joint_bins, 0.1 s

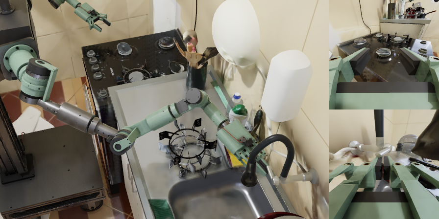R joints 151 -44 -91 -53 -28 72 51, 693 -953 269, 33 -92 -18, -94 -34 0, 3. L joints 107 38 -56 -98 -16 -30 -21, 396 387 -36, 55 -79 -26, -82 -57 -1, 60. Camera 147 -1614 1430, 20 65 -74, 96 -29 0

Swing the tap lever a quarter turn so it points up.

131 129 128 130 128 128 125 16 128 128 128 128 128 128 128 205
